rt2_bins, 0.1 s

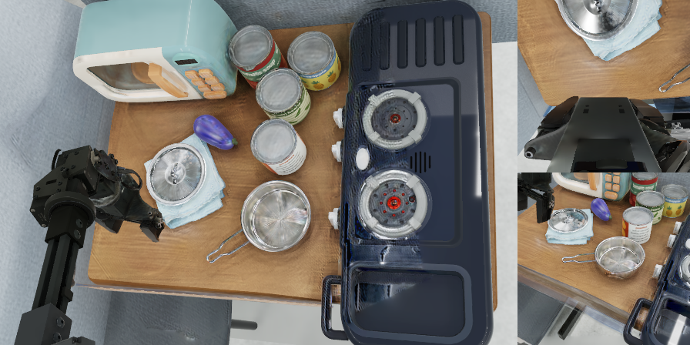R 263 140 102, -23 10 -97, -15 -99 -6, 51. Camera 146 -253 742, 27 32 -91, 8 -95 -31

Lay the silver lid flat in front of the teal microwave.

0 136 128 126 126 124 131 98
